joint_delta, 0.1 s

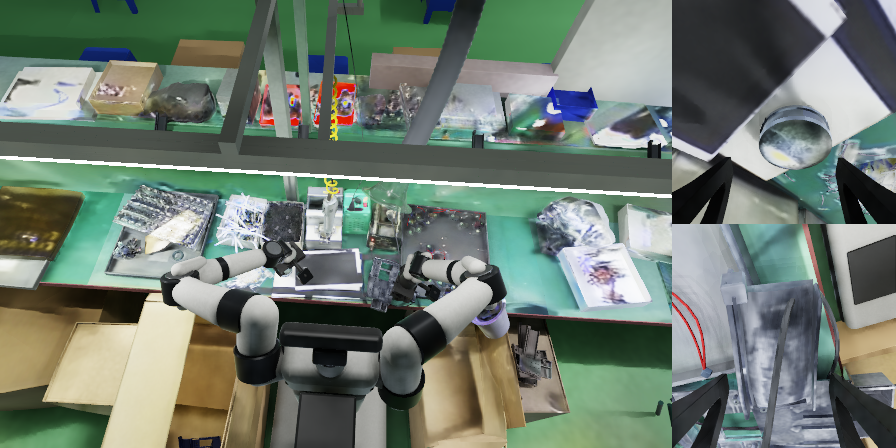R joints -75 42 -111 -87 -129 -23 18, 342 -210 42, 5 15 -99, -94 34 1, 65. L joints -48 54 -75 -107 -41 12 -64, 402 185 51, 12 13 -98, -74 68 0, 65. Camera -199 -13 1343, 52 3 -86, 7 -100 1

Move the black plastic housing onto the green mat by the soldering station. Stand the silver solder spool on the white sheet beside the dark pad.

R469467449521544537490501 L443506511516449335514464
